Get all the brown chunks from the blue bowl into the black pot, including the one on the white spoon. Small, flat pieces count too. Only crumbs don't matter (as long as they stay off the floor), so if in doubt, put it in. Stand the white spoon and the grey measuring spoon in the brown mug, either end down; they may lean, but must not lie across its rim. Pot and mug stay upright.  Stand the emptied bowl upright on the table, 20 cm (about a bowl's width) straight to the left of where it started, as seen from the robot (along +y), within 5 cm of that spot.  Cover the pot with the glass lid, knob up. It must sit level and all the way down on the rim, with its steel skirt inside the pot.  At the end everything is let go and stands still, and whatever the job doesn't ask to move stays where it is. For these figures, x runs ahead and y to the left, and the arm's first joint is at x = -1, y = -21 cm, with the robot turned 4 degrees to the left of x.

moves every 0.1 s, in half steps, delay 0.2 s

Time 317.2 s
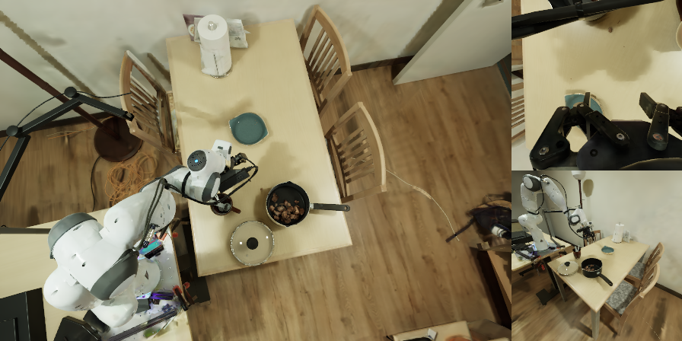C576 R482792326530594518417535456079e408664241

R519482410496510511500
R521482429498508507500
R523482427498510507500
R522486423498510507500
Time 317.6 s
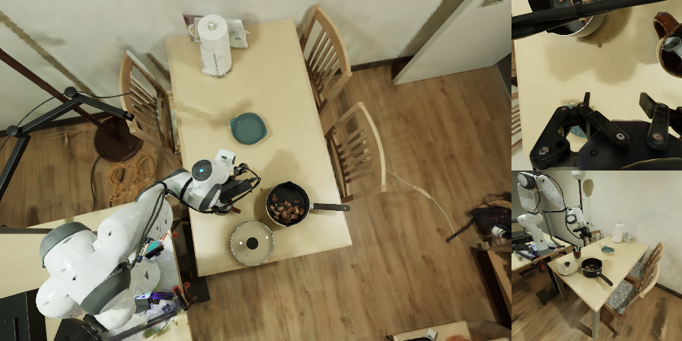C576 R483791316526595515414530458079e406661236

R523488412497512510500
R521486431499510506500
R524488429499510506500
R523490425498510507500
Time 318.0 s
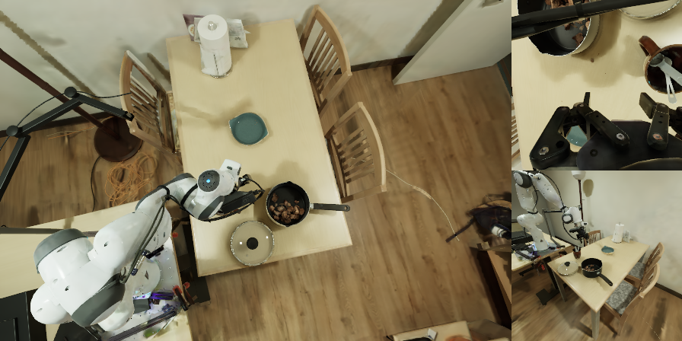C576 R485791304521597512411524461079e405659232

R525492413497512510500
R523490432498510507500
R527496429499510506500
R529502425498510507500
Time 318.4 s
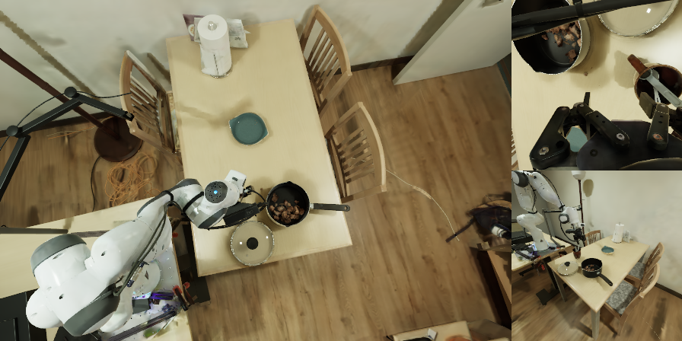C576 R487791291516598509408518464079e404658228

R532510413496512508500
R529506430498510504500
R531512431498512504500
R529522430499512506500
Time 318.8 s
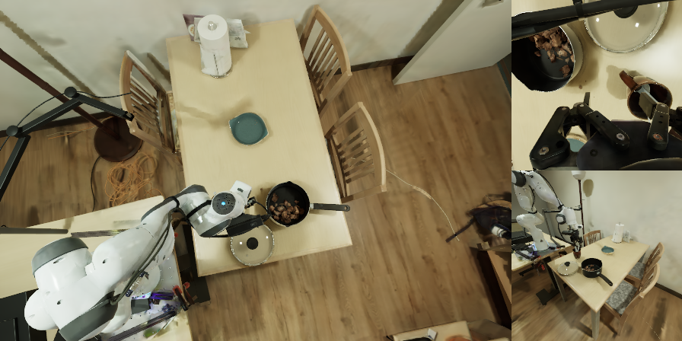C576 R489793280511599506406513467079e404658226

R532530420498512507500
R533526437498510504500
R536536438496510505500
R536544438498510507500
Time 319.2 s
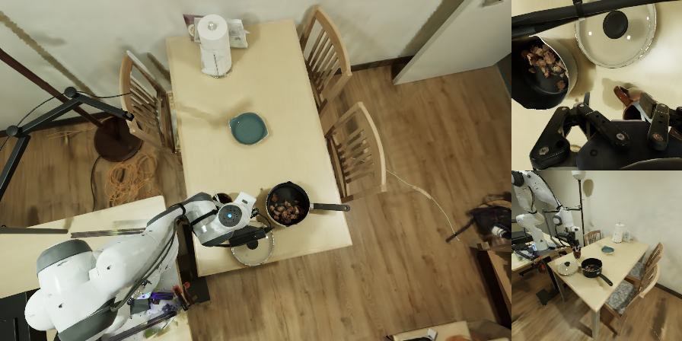C576 R490796271508600504405509470079e405658225

R538550434498510507500
R538544444496510505500
R540540450498510504500
R541534458498508501500
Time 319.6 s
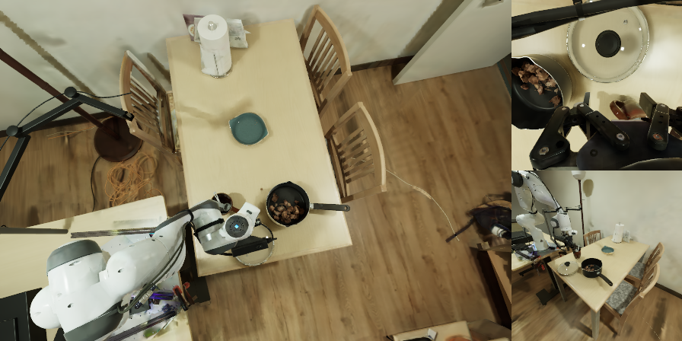C576 R491802262503600502404504473079e409659225

R542528463498508501500
R543526467497508500500
R544522472499508498500
R542518476499506498500
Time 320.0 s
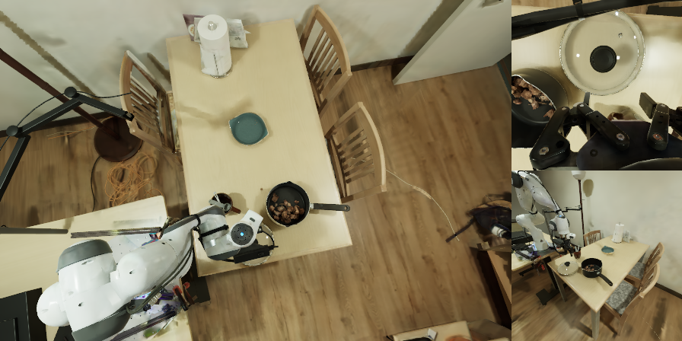C576 R491807255500600501403500476079e413661225

R541516478
R540516480
R539516478499506498500
R539516478499506498500
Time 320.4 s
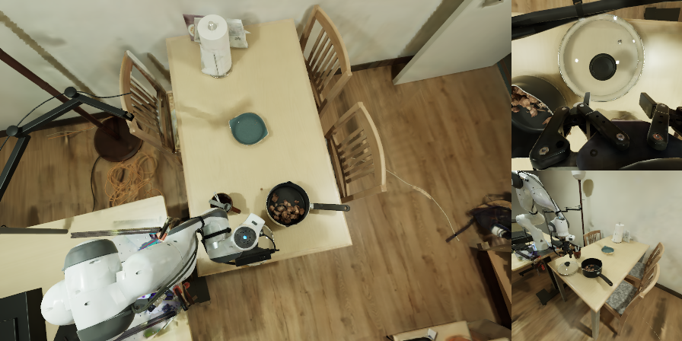C576 R492809252499600500403499477079e415662225

R539512483500506497500
R537508487500506497500
R536506491500504497500
R535504493
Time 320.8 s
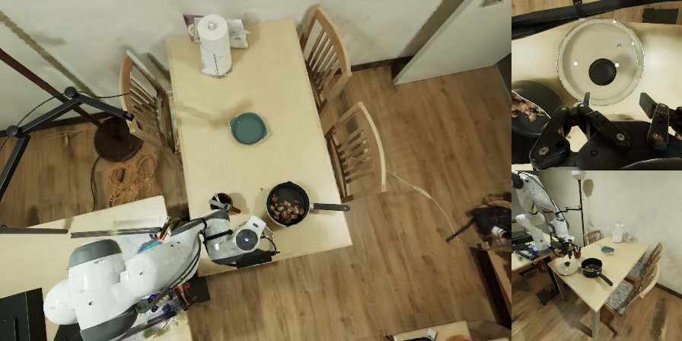C576 R493811251498600500403498477079e416663225

R535504493
R535504493499504496500
R530504493
R519504495
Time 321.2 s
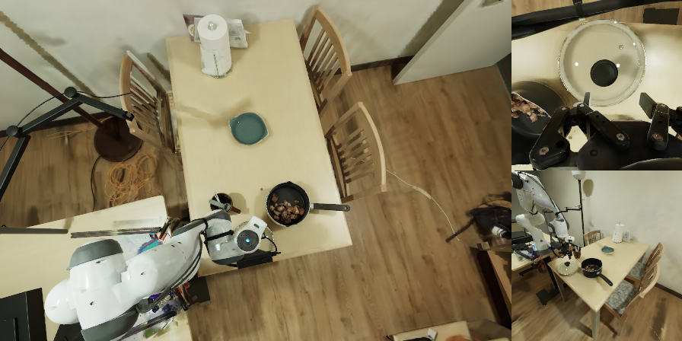C576 R495811250498600500402498478079e417663225

R512504499
R504502502
hold
hold
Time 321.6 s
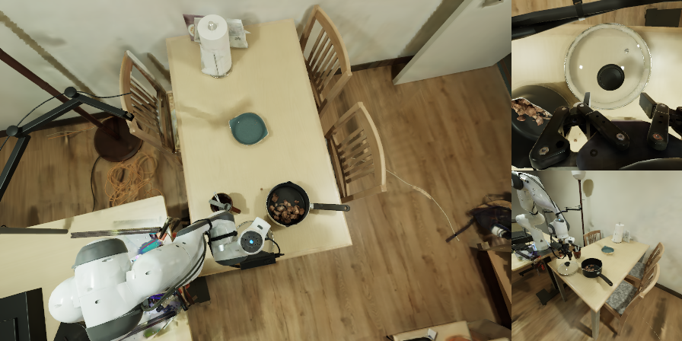C576 R497812249499600500402499479079e419664225

hold
hold
hold
hold
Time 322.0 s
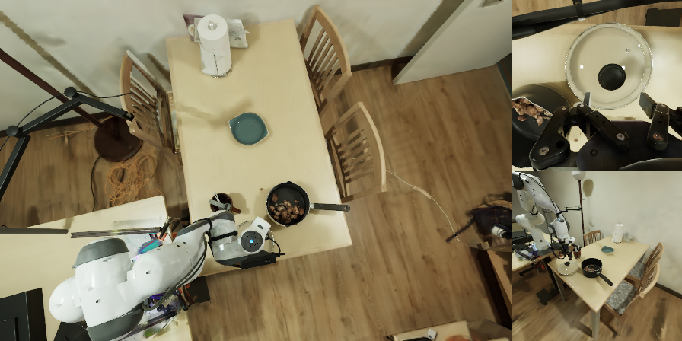C576 R498812250499600500402499479079e419664225

R496500498
R496500498
R498526484
R500552470
R500552470
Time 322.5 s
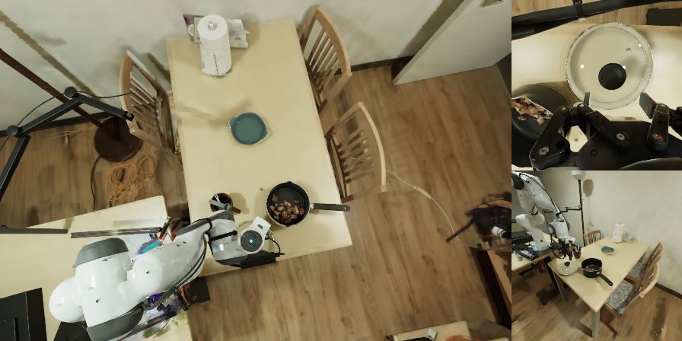C576 R498812250500600500402500479079e420665226

R503560475
R505560481
R507558490
R506556495
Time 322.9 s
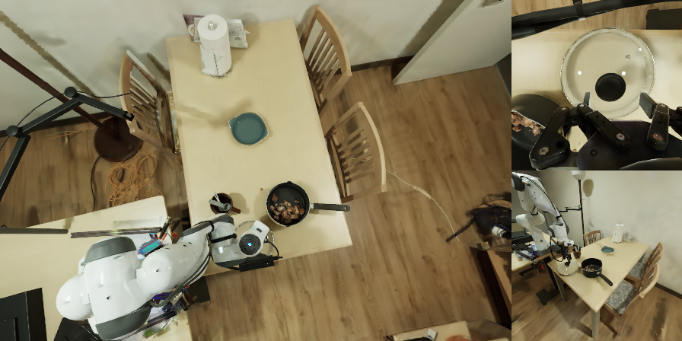C576 R497820246500600499402500481079e424667227

R509540498
R511524502
R512510503
R512504506
